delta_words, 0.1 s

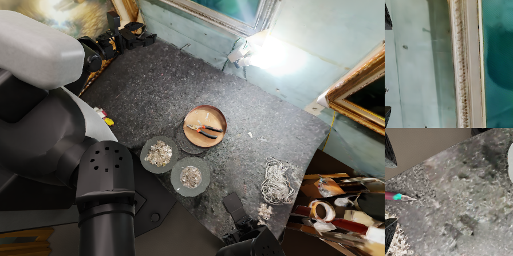R 162 815 -81, 0 100 0, 89 0 46, 65. L -199 708 796, 67 23 71, 73 0 -69, 92. Camera 951, 0 93 37, 100 0 0

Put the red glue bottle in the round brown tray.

R left 1 up 3 near 22 cw 2 open 1
